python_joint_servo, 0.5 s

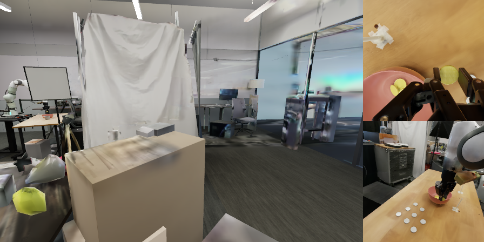R joints 16 23 -12 -122 4 145 14, 579 33 118, 1 -3 -100, 22 98 -2, 27. Camera 2899 -3476 615, 7 98 -20, 100 -7 0
arm.servo_j([0.272, 0.398, -0.209, -2.125, 0.072, 2.533, 0.246])
arm.gripper.move(0.027)

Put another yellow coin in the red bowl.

arm.servo_j([0.075, 0.669, -0.214, -1.751, 0.180, 2.417, 0.159])
arm.gripper.move(0.000)
